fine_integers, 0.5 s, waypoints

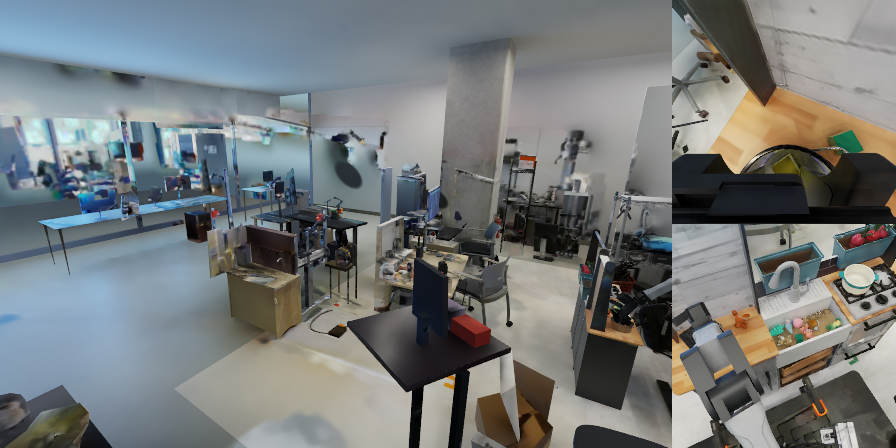R 567 141 186, 48 40 -78, 48 -86 -14, 53. Camera 1027 2990 1475, 56 -79 -25, -81 -58 0
56715,14130,18591,-26468,-6240,-8509,5308

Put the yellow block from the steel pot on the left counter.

57627,14230,18872,-26386,-6527,-8822,5314
